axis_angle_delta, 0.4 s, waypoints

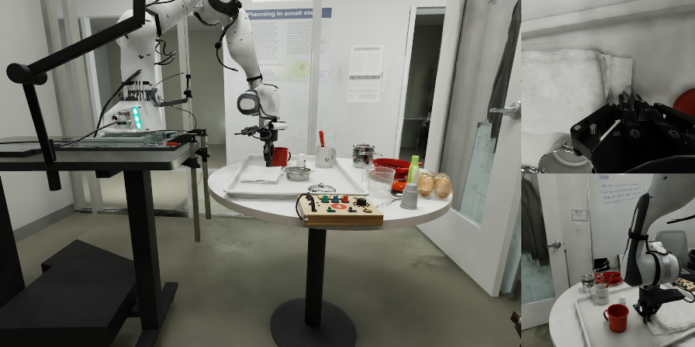R 472 130 24, 0 1 -100, 23 97 1, 9. Camera 414 -1073 293, 2 97 -24, 100 -2 0

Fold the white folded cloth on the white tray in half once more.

position: -0.7 -1.1 5.0; rotation: -0.32 0.91 0.25 0.5; gripper: 0.0
